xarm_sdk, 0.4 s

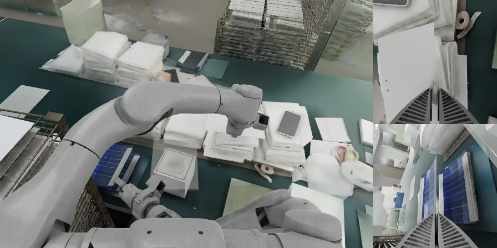R 394 229 113, 67 63 -39, -12 -43 -89, 2. L 561 -221 203, 41 -10 -91, -88 23 -42, 12. Camera -109 -4 982, 67 -3 -74, -1 -100 3
right.set_servo_cartesian([393.8, 229.4, 113.4, -113.8, -12.2, -41.8])
right.set_gripper_position(11)
left.set_servo_cartesian([561.0, -220.8, 203.3, -155.0, 0.1, -104.4])
left.set_gripper_position(81)

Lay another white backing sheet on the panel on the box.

right.set_servo_cartesian([431.6, 190.1, 176.3, -120.2, -4.2, -41.2])
right.set_gripper_position(4)
left.set_servo_cartesian([561.0, -220.8, 203.4, -155.2, 0.1, -104.3])
left.set_gripper_position(34)
